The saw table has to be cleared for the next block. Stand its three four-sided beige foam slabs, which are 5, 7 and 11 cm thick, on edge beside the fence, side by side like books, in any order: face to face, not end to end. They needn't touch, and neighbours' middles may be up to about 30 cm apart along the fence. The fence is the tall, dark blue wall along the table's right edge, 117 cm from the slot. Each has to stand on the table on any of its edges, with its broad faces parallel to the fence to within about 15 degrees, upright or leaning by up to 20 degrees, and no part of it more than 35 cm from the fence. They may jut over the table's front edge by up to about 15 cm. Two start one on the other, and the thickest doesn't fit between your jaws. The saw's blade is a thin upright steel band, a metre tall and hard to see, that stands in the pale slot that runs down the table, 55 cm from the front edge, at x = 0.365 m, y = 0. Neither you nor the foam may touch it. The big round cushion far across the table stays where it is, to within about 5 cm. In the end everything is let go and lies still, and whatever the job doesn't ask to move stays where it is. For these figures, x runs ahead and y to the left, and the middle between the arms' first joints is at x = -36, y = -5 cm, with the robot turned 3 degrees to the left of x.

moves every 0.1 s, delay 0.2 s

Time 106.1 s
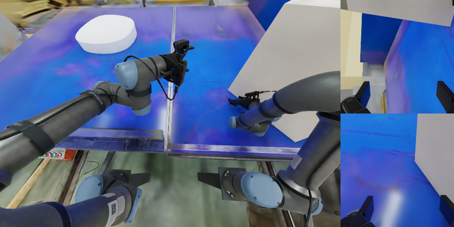C562 R620681382474556579596504529087 L520579361571529564487595471087

R503500504499502500500
R503500503
R503500503
R502500502
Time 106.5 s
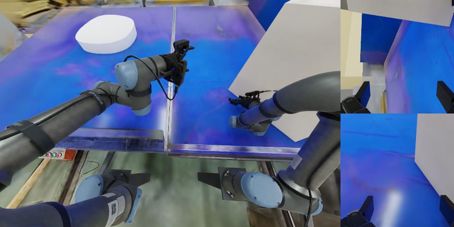C562 R621681383475556579596505527087 L520579361571529564487595471087

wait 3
R498501503501499498500
R495503505502497496500
R488506510502496494500
R483507514502495494500
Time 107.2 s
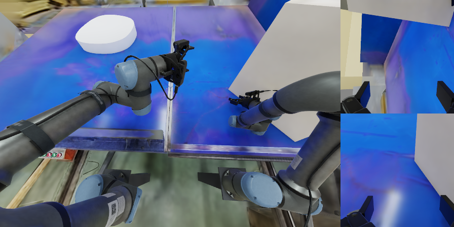C562 R621681384475556579596503528087 L520579361571529564487595471087

R477505526500498498500
R475503534500501502500
R473502539499503505500
R475503536499503505500
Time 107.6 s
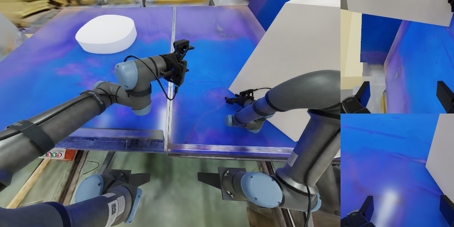C562 R615683390475556579595498532087 L520579361571529564487595471087

R484502527499502503500
R493501517
R500500508
R502499505
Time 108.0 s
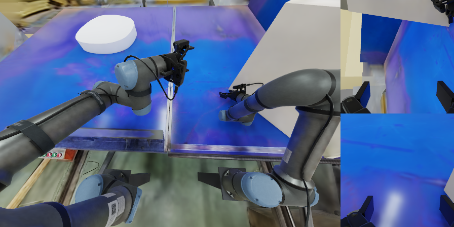C562 R607684401475556579596503528087 L520579361571529564487595471087

R503499503
R504499503500500499500
R505500504
R505499504500500498500
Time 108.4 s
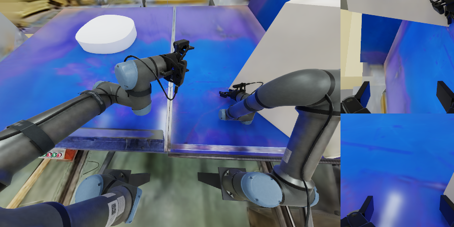C562 R607684403475556579596503528087 L520579361571529564487595471087

R505499504
R504499504
R505498505501500499500
R504499504
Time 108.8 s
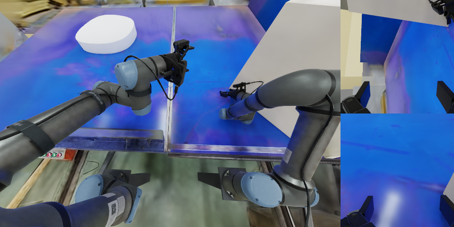C562 R609684404476557579596502529087 L520579361571529564487595471087

R504499503501500498500
R504499504
R505499504
R505499504500501499500
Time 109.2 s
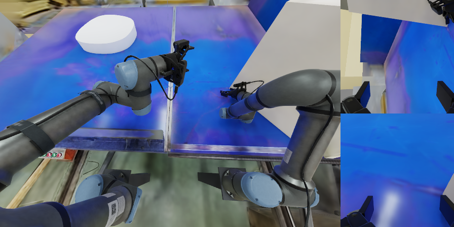C562 R610684405476556579596500529087 L520579361571529564487595471087

R505500503
R505500504
R505499504501500499500
R505499504
